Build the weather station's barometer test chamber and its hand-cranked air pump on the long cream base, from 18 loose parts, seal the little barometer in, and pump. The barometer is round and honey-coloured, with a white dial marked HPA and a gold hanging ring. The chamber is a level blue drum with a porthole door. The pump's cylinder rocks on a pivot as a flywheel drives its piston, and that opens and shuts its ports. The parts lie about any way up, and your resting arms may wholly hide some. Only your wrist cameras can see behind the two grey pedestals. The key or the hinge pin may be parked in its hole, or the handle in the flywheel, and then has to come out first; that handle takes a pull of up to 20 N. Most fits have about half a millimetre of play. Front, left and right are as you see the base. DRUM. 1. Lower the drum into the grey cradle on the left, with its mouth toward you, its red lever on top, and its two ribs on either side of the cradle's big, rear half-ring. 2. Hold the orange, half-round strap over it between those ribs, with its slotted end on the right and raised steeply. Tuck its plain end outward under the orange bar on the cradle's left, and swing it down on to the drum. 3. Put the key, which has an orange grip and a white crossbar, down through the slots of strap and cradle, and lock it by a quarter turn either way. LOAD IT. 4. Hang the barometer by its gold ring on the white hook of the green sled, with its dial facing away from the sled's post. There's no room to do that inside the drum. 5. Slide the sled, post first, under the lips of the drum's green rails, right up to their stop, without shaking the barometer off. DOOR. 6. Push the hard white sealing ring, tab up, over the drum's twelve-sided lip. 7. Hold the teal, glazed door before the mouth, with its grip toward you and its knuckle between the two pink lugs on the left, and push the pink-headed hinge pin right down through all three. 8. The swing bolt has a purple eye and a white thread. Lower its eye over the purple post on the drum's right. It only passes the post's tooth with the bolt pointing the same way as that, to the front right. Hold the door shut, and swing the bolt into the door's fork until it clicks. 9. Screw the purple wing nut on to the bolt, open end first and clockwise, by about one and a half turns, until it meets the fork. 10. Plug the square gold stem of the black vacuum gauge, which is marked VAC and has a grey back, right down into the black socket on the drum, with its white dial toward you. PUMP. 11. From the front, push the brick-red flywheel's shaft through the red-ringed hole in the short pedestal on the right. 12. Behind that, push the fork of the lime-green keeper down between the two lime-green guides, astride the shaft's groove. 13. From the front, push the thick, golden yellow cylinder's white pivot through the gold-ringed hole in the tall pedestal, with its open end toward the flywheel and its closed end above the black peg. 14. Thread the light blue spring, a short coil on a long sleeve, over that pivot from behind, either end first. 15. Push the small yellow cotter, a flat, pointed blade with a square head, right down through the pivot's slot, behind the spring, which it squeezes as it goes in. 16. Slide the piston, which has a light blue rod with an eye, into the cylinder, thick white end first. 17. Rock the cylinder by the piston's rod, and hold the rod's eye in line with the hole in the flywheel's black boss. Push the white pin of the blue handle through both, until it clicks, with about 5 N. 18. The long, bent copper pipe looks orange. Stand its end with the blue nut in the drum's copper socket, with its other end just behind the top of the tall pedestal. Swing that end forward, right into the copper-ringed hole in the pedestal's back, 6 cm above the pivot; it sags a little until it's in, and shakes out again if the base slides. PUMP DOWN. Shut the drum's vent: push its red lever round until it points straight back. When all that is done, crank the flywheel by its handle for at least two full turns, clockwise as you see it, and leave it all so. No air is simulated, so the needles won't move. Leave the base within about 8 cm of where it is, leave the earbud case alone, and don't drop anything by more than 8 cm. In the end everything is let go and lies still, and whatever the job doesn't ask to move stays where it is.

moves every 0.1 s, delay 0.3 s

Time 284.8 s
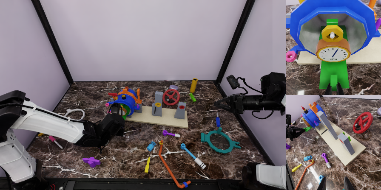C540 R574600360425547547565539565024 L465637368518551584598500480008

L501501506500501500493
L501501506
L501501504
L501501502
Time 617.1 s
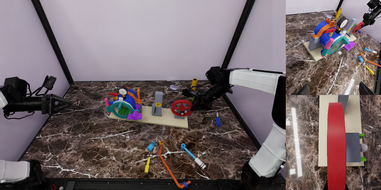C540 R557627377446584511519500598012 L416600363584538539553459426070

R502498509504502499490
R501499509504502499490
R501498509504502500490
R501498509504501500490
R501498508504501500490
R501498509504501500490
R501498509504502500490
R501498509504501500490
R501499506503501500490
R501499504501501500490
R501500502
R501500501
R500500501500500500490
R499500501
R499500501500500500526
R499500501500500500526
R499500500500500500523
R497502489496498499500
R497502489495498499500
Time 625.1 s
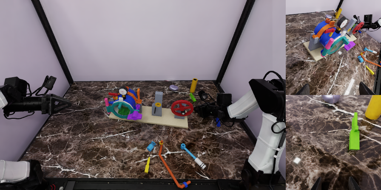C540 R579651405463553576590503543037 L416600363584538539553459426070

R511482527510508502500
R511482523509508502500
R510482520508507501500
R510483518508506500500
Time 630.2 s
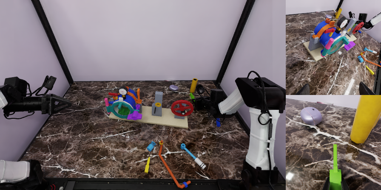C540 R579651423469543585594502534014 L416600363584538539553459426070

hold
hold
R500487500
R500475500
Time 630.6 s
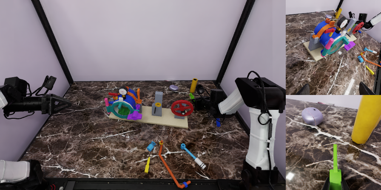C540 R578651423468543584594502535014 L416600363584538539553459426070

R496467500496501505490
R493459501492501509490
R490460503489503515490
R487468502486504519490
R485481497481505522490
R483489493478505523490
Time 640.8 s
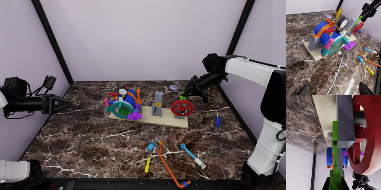C540 R546610387430571512483500401014 L416600363584538539553459426070

R500502499
R500502499
R500502499
hold
R500501499
R500500498
hold
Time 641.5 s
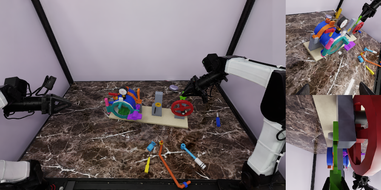C540 R546611387430571512483499401014 L416600363584538539553459426070

hold
R500498499
R500498499
R500498499
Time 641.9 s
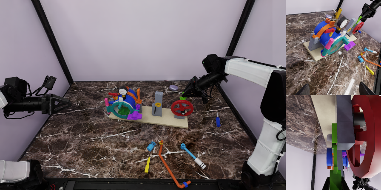C540 R546611387430571512483499402014 L416600363584538539553459426070

R500498499
R500498499
R500498499
R500498499
R500498499
hold
hold
hold
R500500499
R500501499
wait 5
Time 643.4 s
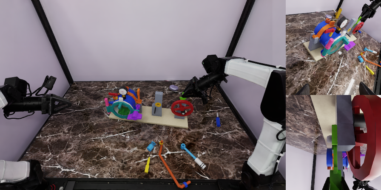C540 R546612387430571512483499402014 L416600363584538539553459426070

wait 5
R500502500
R500505500
R500504500
R500504500
R500503500
R500502500
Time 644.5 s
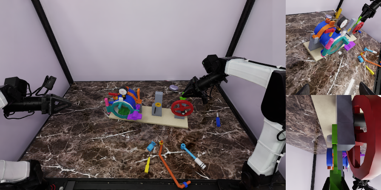C540 R546612387430571512483500402014 L416600363584538539553459426070

R500502500
R500502500
hold
hold
R500502500
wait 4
R501503501
R502505501500501500490
R502507501
R502507501
R502506501
R502505502
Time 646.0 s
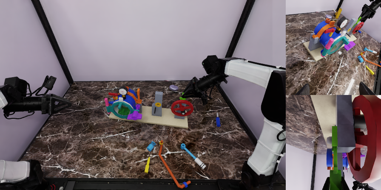C540 R546614387430571512483500402014 L416600363584538539553459426070

R502505502
R502505502
R502506502
R502507502
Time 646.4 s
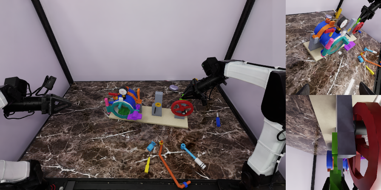C540 R546615387430571512483500402014 L416600363584538539553459426070

R502507502
R502507502
R502507502
R502508502
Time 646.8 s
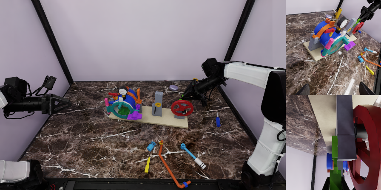C540 R546617387430570513482500402014 L416600363584538539553459426070

R502508502
R503508501498501499490
R503508501498501499490
R504509500497501498490
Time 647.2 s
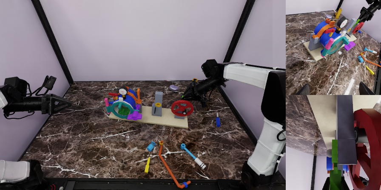C540 R546618387430570513482500402014 L416600363584538539553459426070

R504509500497501498490
R504509500497501498490
R504509500497501498490
R504509500497501498490
R503509500497501498490
R503507500498501499490
R503506500
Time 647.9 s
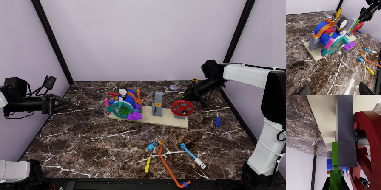C540 R546618387430571513482500402014 L416600363584538539553459426070

R503506501
R501506500
R501505499
R501505499
R501505499
R501505499
R501505499
R501505499
R501505500
R501505500
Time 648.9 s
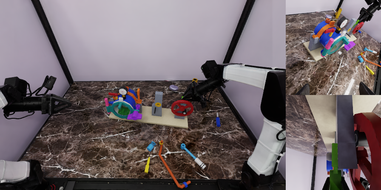C540 R546619387430570512482500402014 L416600363584538539553459426070

R501505500
R501503500
R501501500500500500490
R501501501500500500516
R501501501500500500516
R500501500500500500514
R498492501
R498490501503500500500
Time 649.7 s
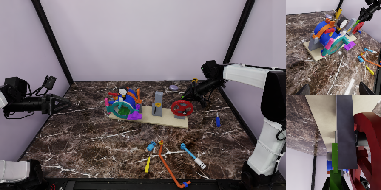C540 R547621387431571511482498402027 L416600363584538539553459426070

R499490501503500500500
R502487501503500500500
R505485501503500500500
R507482498502500500500
R510480495501500500500
R510477494
R511475494
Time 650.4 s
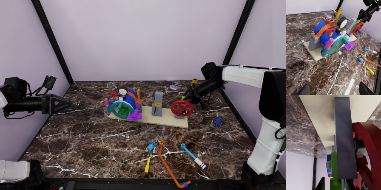C540 R547621386430571510482496402028 L416600363584538539553459426070

R510471496503499502500
R508468499505498502500
R507465501507498503500
R507464504508498503500
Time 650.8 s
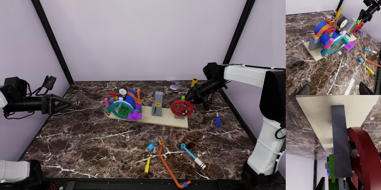C540 R550621385432573509481493402028 L416600363584538539553459426070

R505467505509498504500
R502469506509498504500
R500471506510498504500
R498471507510499504500
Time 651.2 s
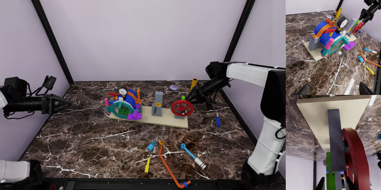C540 R553619383433574506481491402028 L416600363584538539553459426070

R498471509510499504500
R498471509510499504500
R498474508509499504500
R498482505506499504500
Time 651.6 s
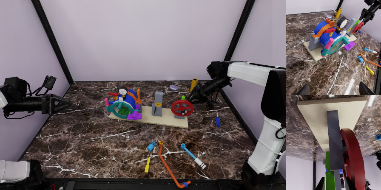C540 R553619383433574506482491402028 L416600363584538539553459426070

R498492502503499503500
R498500502
R499503502
R499503502
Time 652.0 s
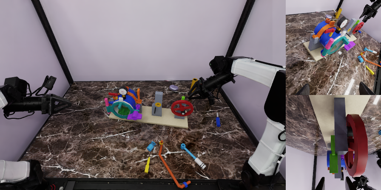C540 R553611385430571512482499402028 L416600363584538539553459426070

R500503502
R500504502
R500504502
R500503502
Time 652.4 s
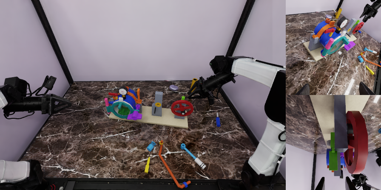C540 R553611385430570512483499401028 L416600363584538539553459426070

R500504501
R500504500
R500503500
R500503500
R500503499
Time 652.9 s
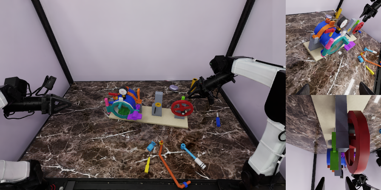C540 R553611385430570512483500401028 L416600363584538539553459426070

R500502499
hold
hold
R502497507504498494500
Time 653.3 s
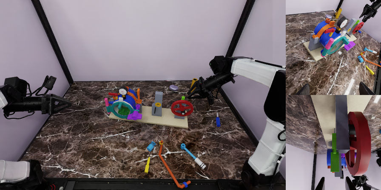C540 R553612385430570512483499401028 L416600363584538539553459426070

R504493516509496489500
R507489523513494484500
R510488526515493480500
R511492522514491478500
R511497520513491477500
R512503519513491476500
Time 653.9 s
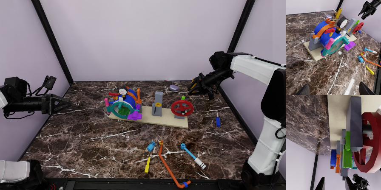C540 R555608393436574518486512402028 L416600363584538539553459426070

R514507520513491475500
R514509522513491474500
R514510525514491474500
R515513527514491474532
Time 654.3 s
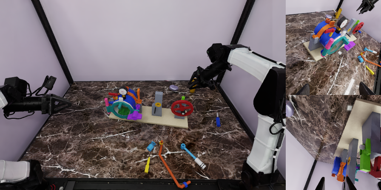C540 R558607400449583524497526404028 L416600363584538539553459426070

R515515528515491474532
R515514533516491474521
R515513536517491474500
R514512537518491473500
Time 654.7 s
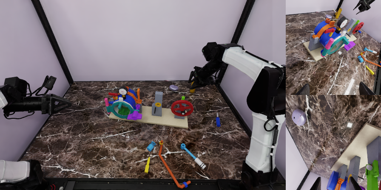C540 R561612406465589528512534407058 L416600363584538539553459426070

R514511538518491473500
R514510538518491473500
R514512537517492472500
R515513536516493472500
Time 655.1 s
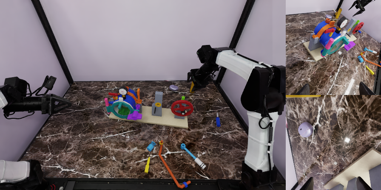C540 R564618414480591536529540413059 L416600363584538539553459426070

R515514534515494471500
R515515532514494470500
R515515530513495470500
R515514528512495469500
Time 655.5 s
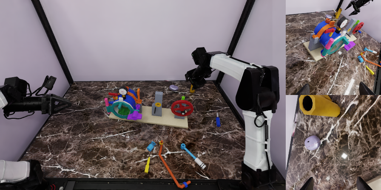C540 R568623423496589546545543421059 L416600363584538539553459426070

R515512527512496469500
R515510525512497469500
R515509523512498469500
R512504517510499476500
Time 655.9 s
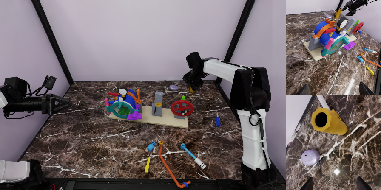C540 R571629431514583554560536428059 L416600363584538539553459426070

R512501515509500476500
R511499513509501476500
R510498512509502478500
R509502508507502478500
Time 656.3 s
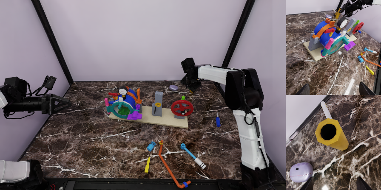C540 R574634436529575560570526433059 L416600363584538539553459426070

R509502506506502478500
R510500506507503477500
R508498504506503482500
R507498503506504481500
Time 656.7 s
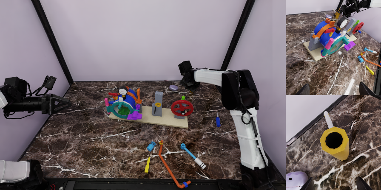C540 R575636438538568563574518435059 L416600363584538539553459426070

R508498502506504479500
R507497501505504481500
R506498499504504486500
R505495499504504490500
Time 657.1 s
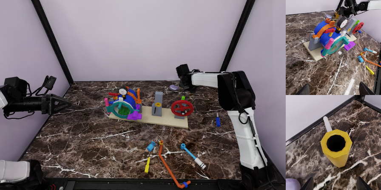C540 R577637440547560565576510436059 L416600363584538539553459426070

R504492498504503493500
R504493498503503494500
R503495497503503494500
R502494498502503495500
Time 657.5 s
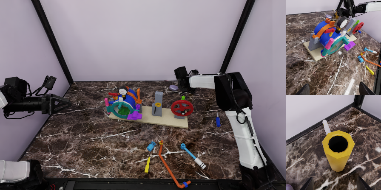C540 R577638440552555566576505436059 L416600363584538539553459426070

R501495498502502496500
R501496499
R502498500
R502499500
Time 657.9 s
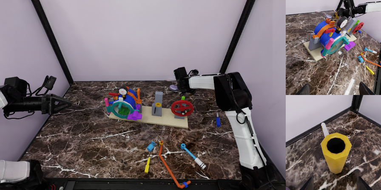C540 R578637440555552565576502435059 L416600363584538539553459426070

hold
hold
hold
R504502504501500501500
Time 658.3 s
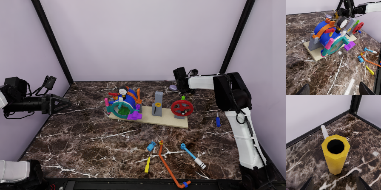C540 R578637440556550566575502434059 L416600363584538539553459426070

R507503509503500502500
R509505511503500501500
R509509512
R512514512
R513515512
R511513512499499501500
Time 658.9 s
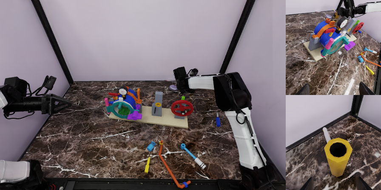C540 R578636442556548567575504434059 L416600363584538539553459426070

R507509512
R505506513
R502502513501498502500
R503500514501499502500
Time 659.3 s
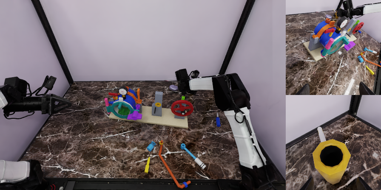C540 R582641443558549565575500433059 L416600363584538539553459426070

R504498515502499502500
R504498514502499503500
R503499510501499503500
R502498509501499503500
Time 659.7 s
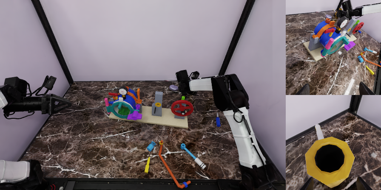C540 R583643444558549565575500434059 L416600363584538539553459426070

R500497509501498503500
R499497509501498503500
R499497508501498503500
R500497507
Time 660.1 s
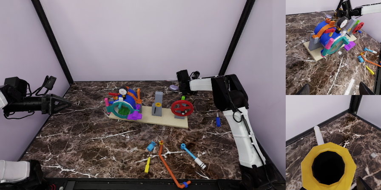C540 R584643445558549565574500433059 L416600363584538539553459426070

R501499504
R500501502
R499502500
R499502499
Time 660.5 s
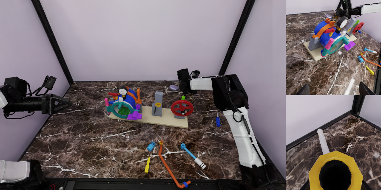C540 R584642447556549567575503434059 L416600363584538539553459426070

R499501498
hold
hold
R500500499500501499460
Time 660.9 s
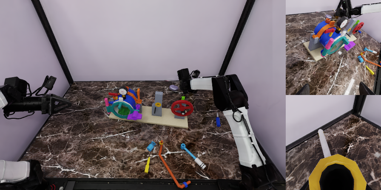C540 R584642447556550566576503435059 L416600363584538539553459426070

R500500499500501499460
R500500499500501499460
R501499500500501500467
R502499500500501500467
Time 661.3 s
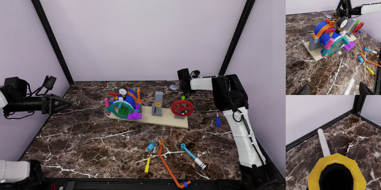C540 R584642447556550566576502435035 L416600363584538539553459426070

R502499500501501500467
hold
hold
hold
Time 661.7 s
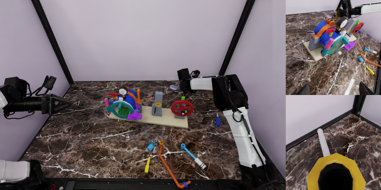C540 R584642447556550566576502435035 L416600363584538539553459426070

hold
R501487500
R500475499500500500490
R503457492
R505439484
R502424471503500502490
R501428476505500503490
R498425469508500504490
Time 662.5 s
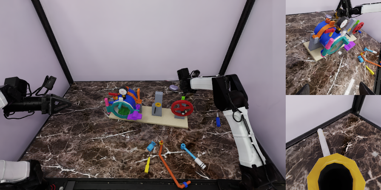C540 R585640444557553563576498435035 L416600363584538539553459426070

R487439469510499506490
R478454463508498507490
R470458463510497509490
R465459466512497511490
